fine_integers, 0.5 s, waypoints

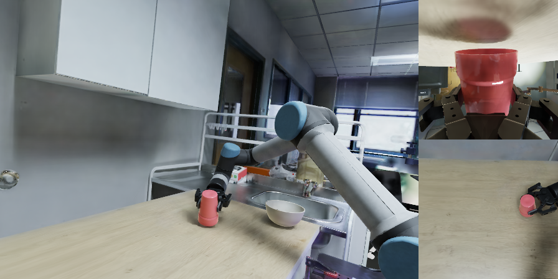R 624 19 73, -33 91 -26, -94 -34 -1, 60. Camera 192 743 347, 53 -84 -5, -84 -54 10
62402,1891,7261,-16835,11701,12909,6047

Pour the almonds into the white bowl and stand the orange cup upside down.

62558,1458,6436,-16818,11704,12925,2029
